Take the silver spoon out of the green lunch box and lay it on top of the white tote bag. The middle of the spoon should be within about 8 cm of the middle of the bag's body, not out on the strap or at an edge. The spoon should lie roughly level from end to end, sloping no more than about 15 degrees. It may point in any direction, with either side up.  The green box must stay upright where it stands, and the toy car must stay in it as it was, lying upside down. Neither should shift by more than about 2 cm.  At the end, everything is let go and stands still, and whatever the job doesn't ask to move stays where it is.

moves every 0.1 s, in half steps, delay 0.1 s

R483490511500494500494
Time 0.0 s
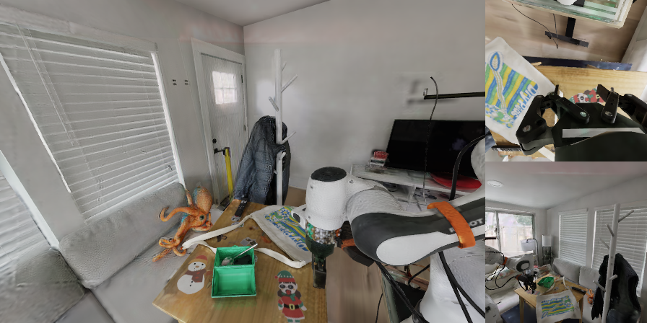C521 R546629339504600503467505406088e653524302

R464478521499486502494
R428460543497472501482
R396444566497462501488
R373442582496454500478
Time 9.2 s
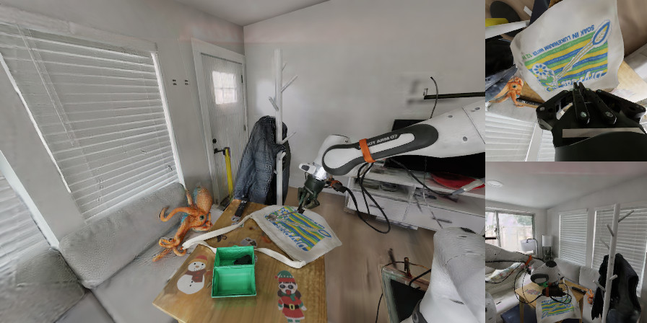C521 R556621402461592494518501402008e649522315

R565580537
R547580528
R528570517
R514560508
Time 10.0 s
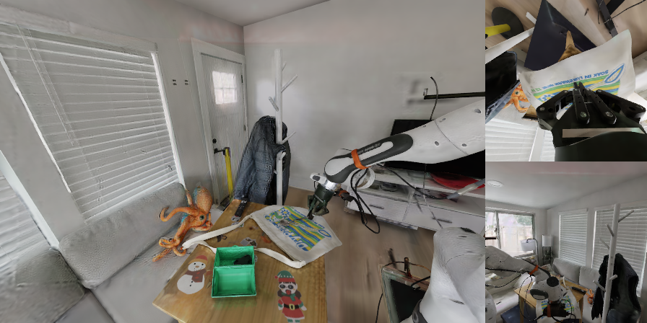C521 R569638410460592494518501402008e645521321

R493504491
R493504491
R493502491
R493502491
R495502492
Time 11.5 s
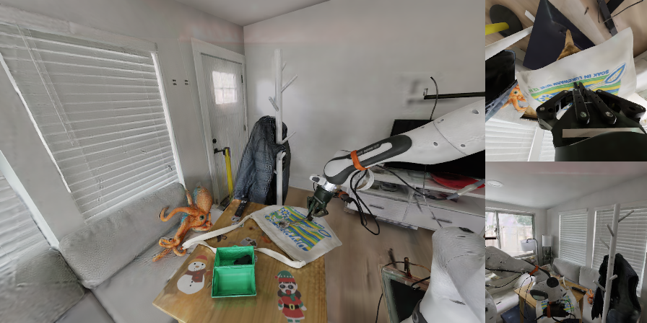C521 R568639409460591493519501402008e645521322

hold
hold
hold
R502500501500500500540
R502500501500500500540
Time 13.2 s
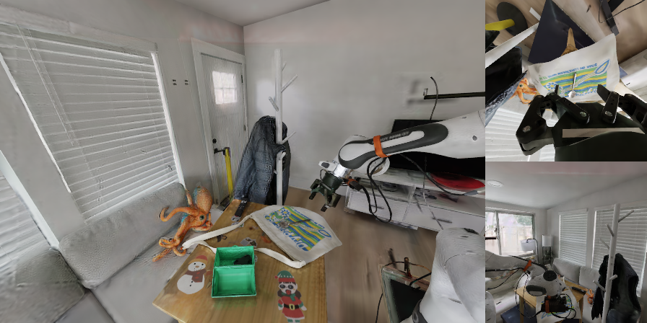C521 R575621411455589495519504402088e656524313

R511500498495502490500
R511500498495502490500
R510500502495502490500
R507498505496502492500
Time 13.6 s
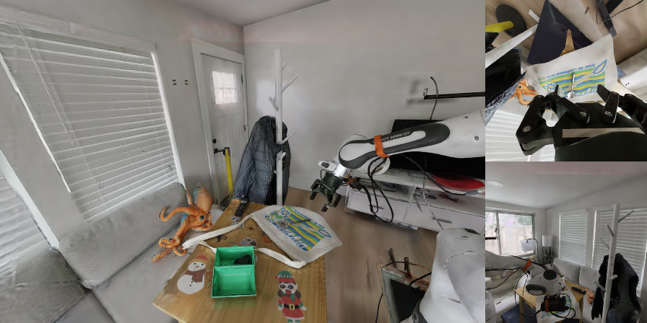C521 R576621410458590494519502402088e656524312

R504500506
R502502505
R501504503
hold
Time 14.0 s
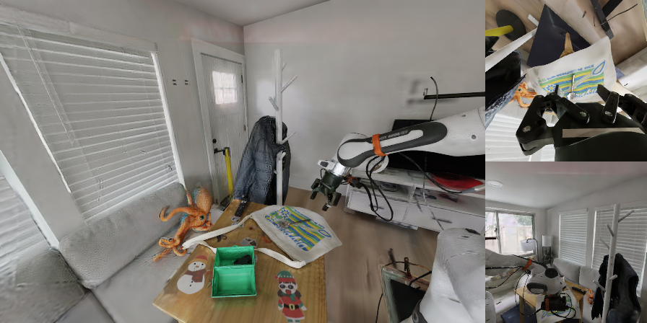C521 R576621411460591493518500402088e654523312

hold
hold
hold
hold
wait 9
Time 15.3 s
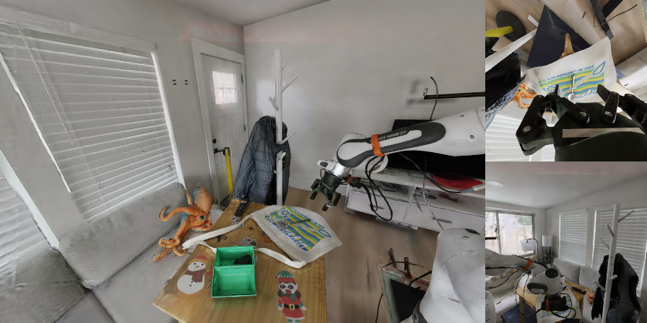C521 R576621411460591493518500402088e654523313

hold
hold
hold
hold
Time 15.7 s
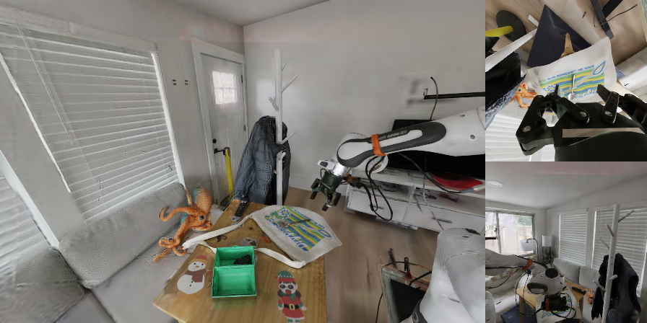C521 R576621411460591493518501402088e654523313

done
